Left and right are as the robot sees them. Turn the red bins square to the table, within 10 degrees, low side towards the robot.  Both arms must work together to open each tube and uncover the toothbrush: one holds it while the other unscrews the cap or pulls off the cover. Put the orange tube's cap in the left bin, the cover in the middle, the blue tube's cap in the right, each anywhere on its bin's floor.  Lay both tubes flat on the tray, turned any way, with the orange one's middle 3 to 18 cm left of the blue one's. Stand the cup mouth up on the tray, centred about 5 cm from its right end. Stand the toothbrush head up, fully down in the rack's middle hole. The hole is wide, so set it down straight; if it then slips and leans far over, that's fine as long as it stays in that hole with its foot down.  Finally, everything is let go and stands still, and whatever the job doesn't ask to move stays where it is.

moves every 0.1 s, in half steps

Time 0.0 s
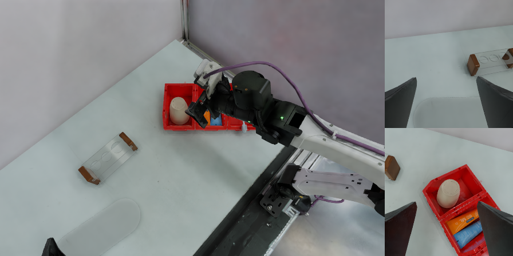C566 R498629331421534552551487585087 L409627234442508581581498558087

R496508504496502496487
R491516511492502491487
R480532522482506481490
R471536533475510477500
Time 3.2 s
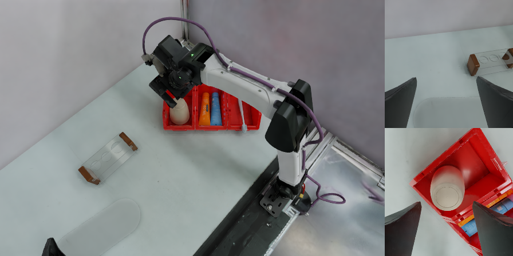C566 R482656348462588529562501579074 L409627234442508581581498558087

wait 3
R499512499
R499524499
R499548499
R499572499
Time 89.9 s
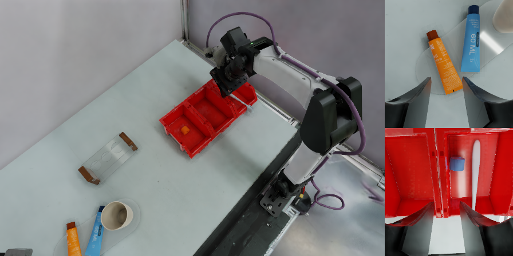C566 R528665359474593526576503565037 L404663226504567574600498496045

R547470532510492505500 L499506501
R542472529510492505500 L499504501
R528472521510492505500 L499504501
R521472519508492506500
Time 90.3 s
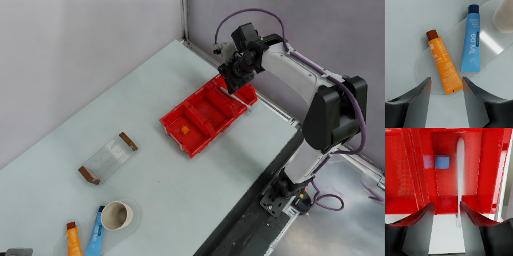C566 R535665363474593526575503566037 L404664226504567574600498496045

R518472519508492506500
R519470520510494505500
R521470522510494505500
R521470522510494505500
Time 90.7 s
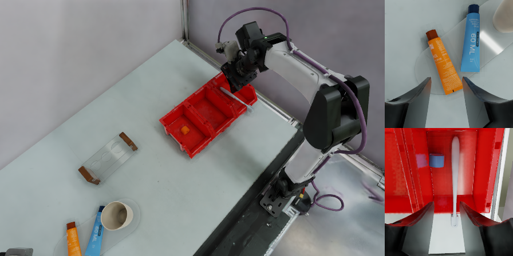C566 R537665364473592527575503566037 L404664226504567574600497496045

R518470522510494505500
R514470520508494503500
R508470517508494503500
R504472516508496503500
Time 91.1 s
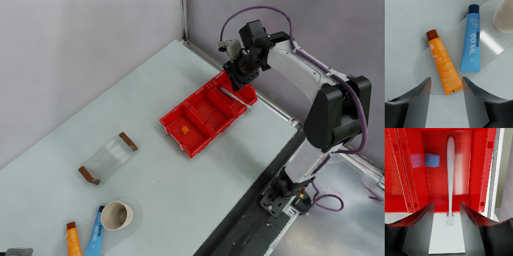C566 R539664365472592527574503567037 L403664226504567574600498496045

R504474513507496504500
R505476511506496503500
R505476511506496503500
R504478510506496503500
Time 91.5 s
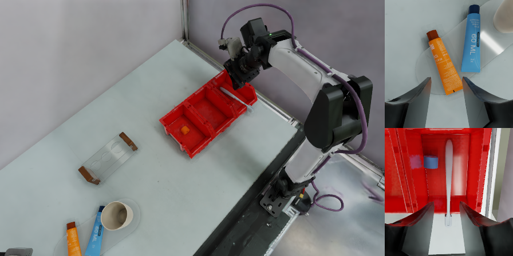C566 R539663367471591529574502568037 L403664226504567574600498496045

R503484503
R502492496
R500494494
R502494496
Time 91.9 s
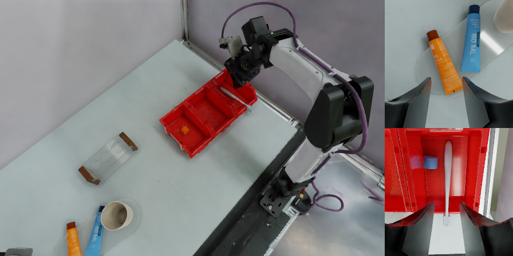C566 R539662367470591529573502569037 L403664226504567574600498496045

R500494497
R500494500
R500494500
R500494500
R500494500
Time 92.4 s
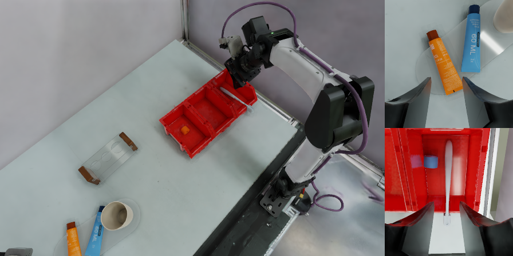C566 R539662367470591529573502569037 L403664226504567574600498496045

R500496500
hold
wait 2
R515512483497502497500
R529522467495504494500
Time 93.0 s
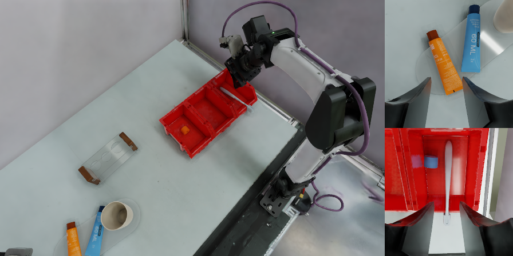C566 R540661366470591529573502569037 L403664226504567574600498496045

R548536446490504490500
R558548434488504487500
R557548441489504486500
R557554444488504484500
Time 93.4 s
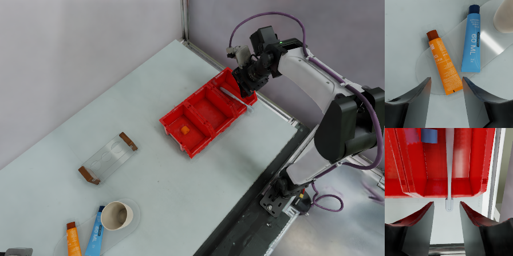C566 R546665357474593525575503567037 L403664226504567574600498496045

R555558445489502486500
R554558449489502486500
R538560467493500487500
R522558488499500490500
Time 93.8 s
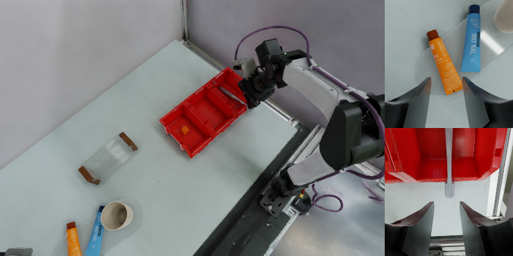C566 R553671350478595520576503565037 L403664226504567574600498496045

R511558497502498493500
R508554500500498494500
R507548502
R507542502
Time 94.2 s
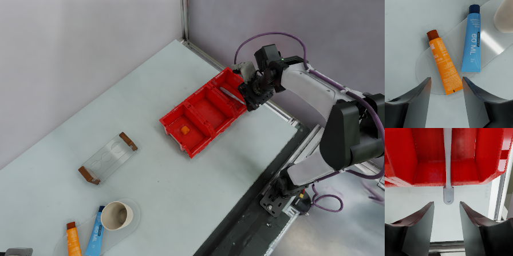C566 R553675350478595522576502565037 L403664226504567574600498496045

R507546499497500494500
R506550497496500493500
R506552497496500493500
R506554497493500493500
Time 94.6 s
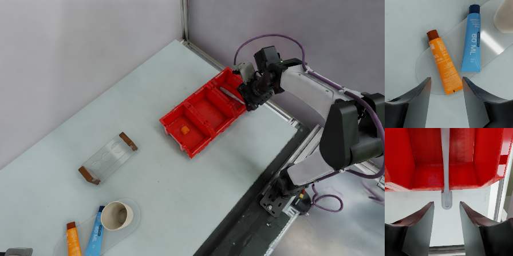C566 R553676351478595524576501566037 L403664226504567574600498496045

R506550495493500493500
R504544493493500493500
R506538492493500493500
R506536489493500493500
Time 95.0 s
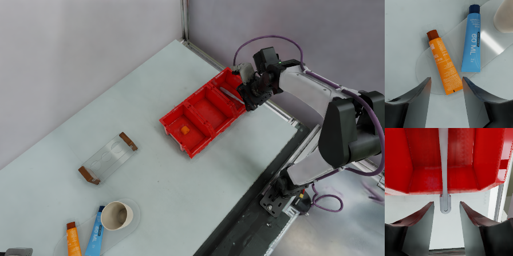C566 R553678352478595524576501565037 L403664226504567574600498496045

R507538487492500494500
R506538489492500494500
R506532489492500494500
R504520493496500496500
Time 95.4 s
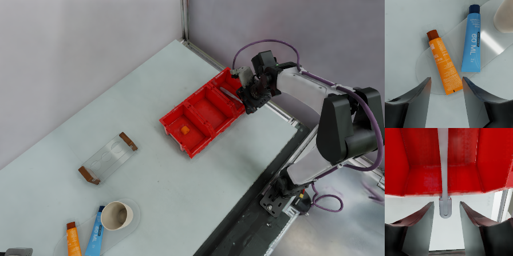C566 R554682350481596521576501565037 L403664226504567574600498496045

R501506499
hold
hold
hold
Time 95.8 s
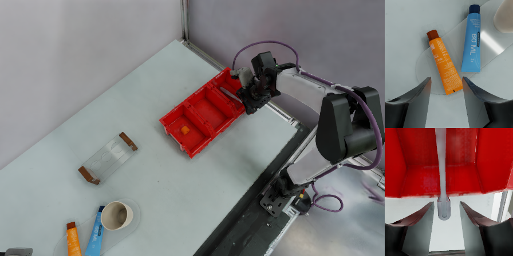C566 R554683350481596521576501565037 L403664226504567574600498496045

hold
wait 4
R500498500500500500463
R500498500500500500463
R501498499500500500476
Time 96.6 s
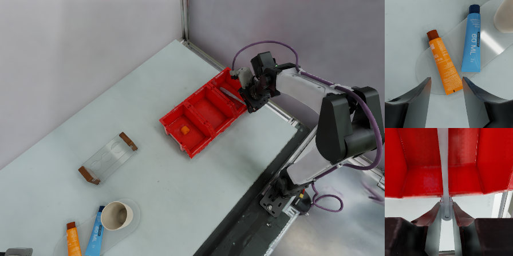C566 R554683350481596521576501565015 L403664226504567574600498496045

R501498499500500500486
R500498500500500500486
R500498500500500500486
R500490500 L500482500
R500484500 L500464500
R501452499 L510426507507506507490
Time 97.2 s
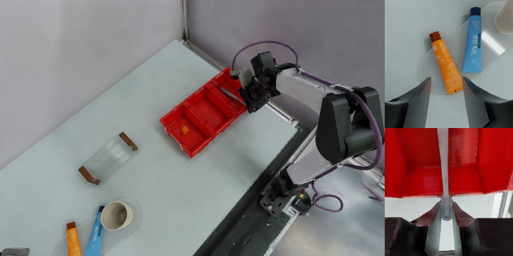C566 R554683350481596521576501565015 L402661227503567574600499496044

R501420499 L524400516511510512490
R500394500 L539412521515516516493
R501382501 L549428528519520520500
R502386493 L554452534519524520500
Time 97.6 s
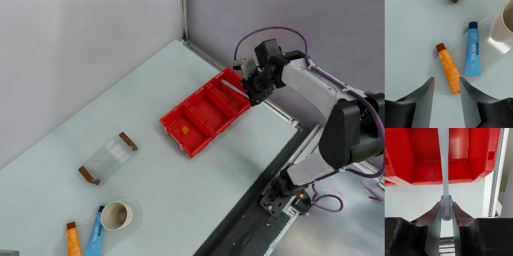C566 R554671352481595523576500565015 L403650229500563577599508494036

R506420486 L543476528515520513500
R487434469487500507490 L543494531517522515500
R467444451481500515490 L544502532519522518500
R453440448480500519490 L547500535522524520500
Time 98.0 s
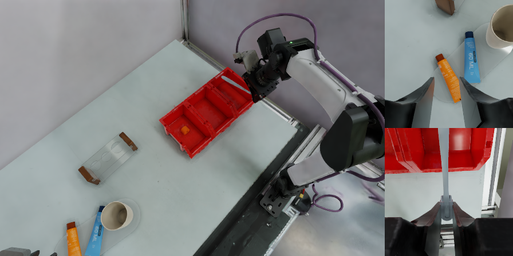C566 R552660349479596519575504566015 L408647233501558582598517487036

R437446442478502526490 L547492538525526526500
R427456434475502532490 L543486542527528529500
R425466433475504532490 L541490541526526528500
R421466431474504536490 L543492542526528528500
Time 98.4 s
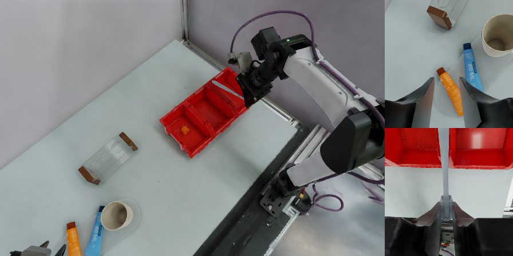C566 R543656341469595509574518565015 L413645238502550587593530480036

R417466433474506536490 L543492542526528528500
R421468434474506536490 L541492541525526529500
R420470430471506536490 L543490539525526529500
R420474427469506537490 L543490539526526530500
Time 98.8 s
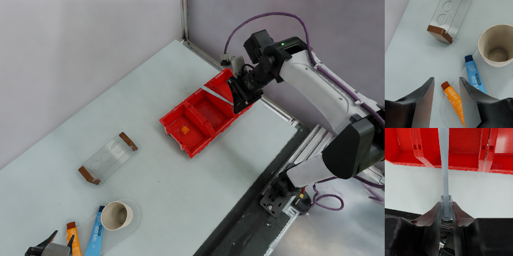C566 R532653332456590500571535561015 L418644244506542591587543475036

R423476430469506535490 L540490536526526530500
R418474431471504536490 L543490537526526530500
R415472437471506539490 L543490537526526530500
R417472441473506539490 L543488537526526530500
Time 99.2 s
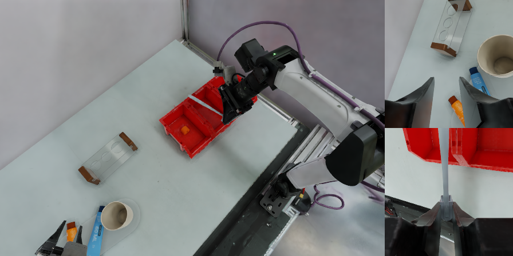C566 R522652322445583489566552554015 L422644249510533594578556471036

R415470442473506539490 L544488535526526530500
R412466442473504542490 L544490535527526532500
R414466447475504540490 L544492532526524530500
R412464445472504540490 L544494532526524530500
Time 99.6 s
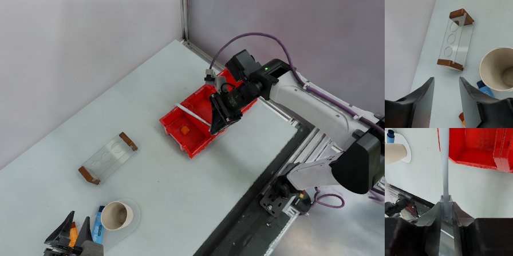C566 R511650312434572480559566546015 L427642254516525596567568471036

R411462447473504542490 L543494534525524532500
R414460450475504540490 L542498532523524530500
R414458450473504542490 L543506534522524529500
R412454451475504543490 L543508531522524529500
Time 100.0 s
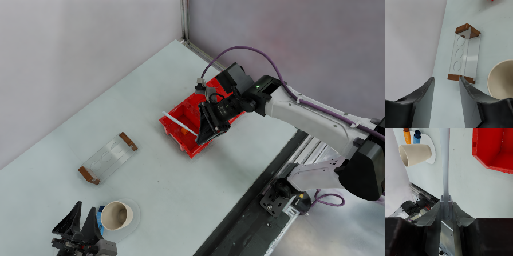C566 R501649303424560474550579536015 L432639259523517596554580473036

R415454454475504543490 L544508530520524527500
R412452451475504543490 L544506530522524529500
R411446452476504545490 L544506530522524529500
R415446454476502545490 L545510527520522527500
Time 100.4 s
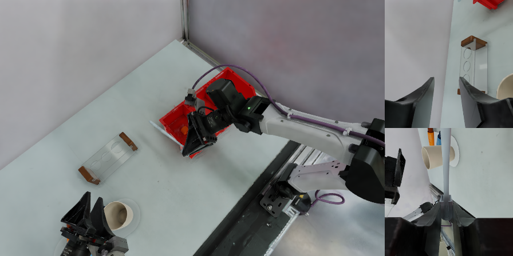C566 R490648294417546469540588524015 L436638265531510595541588477036

R415442454478502546490 L546510525522522529500
R414440455478502546490 L546508525522522529500
R416444458478502543490 L545508524522522529500
R415452459476504542490 L546508525522522529500
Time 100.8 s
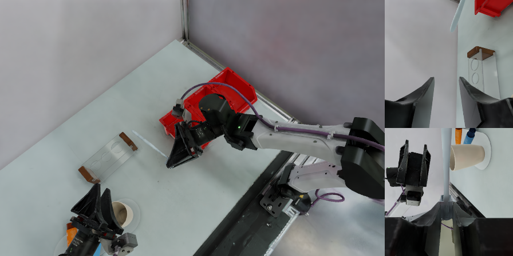C566 R479644284411528464525596513015 L441638270539506592528594482036

R417456465478508540490 L545504524522522529500
R423456468480508540490 L543500522522522529500
R441456481486508535490 L532498516519516523500
R454454492489510532490 L533490521521516525500
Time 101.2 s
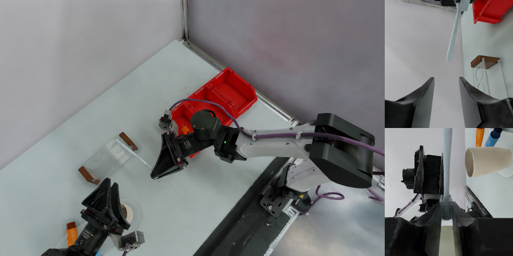C566 R469643277409514462514599503015 L446640273546504589517598487036

R465458498492508527490 L535486525522516526500
R468468495492508524490 L536484529522518526500
R473478495495506518490 L532486525519516523500
R480482499498504516490 L525490520516512517500
